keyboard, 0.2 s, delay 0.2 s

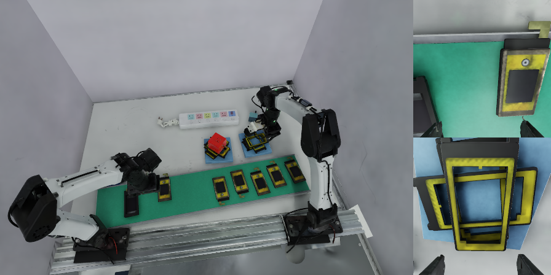R 249 897 601, 0 100 -2, -31 2 95, 68. L -253 884 327, 5 100 5, 99 -5 16, 75. Camera 967, -2 84 55, 100 3 0

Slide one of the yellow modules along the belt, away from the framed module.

L> d5 f3 w3
